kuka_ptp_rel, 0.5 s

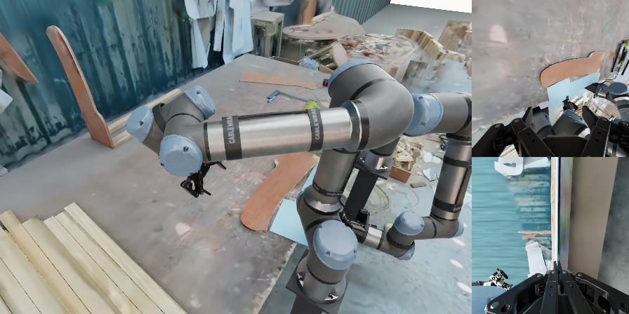R joints 39 -136 -114 -111 31 270, 92 108 6, 99 13 1, 1 0 -100, 2. L joints -52 -88 -98 -117 78 46, 367 404 285, -29 -49 -82, 0 -86 51, 88. Camera -11 869 872, 43 -64 -64, -82 -57 2

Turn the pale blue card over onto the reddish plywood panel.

R: PTP_REL {A1 -0.05, A2 2.56, A3 -0.65, A4 -1.71, A5 -0.04, A6 -0.22}
R: GRIP(0.1)
